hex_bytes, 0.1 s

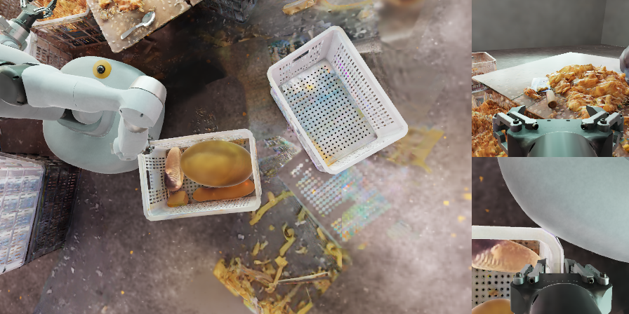R -565 1199 104, -13 99 12, -13 -13 98, 33. L -951 999 727, 39 28 88, 92 0 -40, 102. Camera 1438, -14 99 3, 99 14 0

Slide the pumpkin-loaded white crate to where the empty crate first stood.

8347907F881A80B7F1B41800800800800800800000
